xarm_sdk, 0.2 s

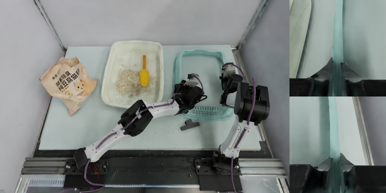R 473 -446 38, 91 -25 -34, -11 -92 37, 9. L 443 -155 31, 96 10 -24, 0 -93 -38, 10. Camera -174 5 949, 51 3 -86, 1 -100 -3
right.set_servo_cartesian([472.7, -446.3, 38.4, 132.7, -59.6, 36.1])
right.set_gripper_position(90)
left.set_servo_cartesian([443.1, -155.4, 30.7, -122.8, -63.2, -54.4])
left.set_gripper_position(100)

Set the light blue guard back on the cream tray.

right.set_servo_cartesian([471.3, -440.9, 64.2, 132.7, -59.7, 36.2])
right.set_gripper_position(0)
left.set_servo_cartesian([442.0, -152.8, 59.6, -122.8, -63.9, -54.9])
left.set_gripper_position(0)
